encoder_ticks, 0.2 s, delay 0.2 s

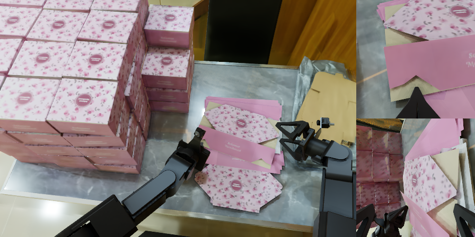R joints -19 15 -10 -53 -77 15 68, 504 -242 81, 52 77 -36, -9 -37 -92, 99. L joints 16 -9 -47 74 21 17 -27, 457 12 25, 71 -32 -63, -41 -91 0, 0. Camera 132 -3 834, 46 12 -88, 14 -99 -6
1827,2215,1932,1450,1169,2222,2824,99,2226,1945,1508,2886,2291,2236,1741,0

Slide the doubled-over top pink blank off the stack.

1821,2214,1935,1480,1173,2243,2816,99,2226,1940,1507,2889,2293,2231,1730,0
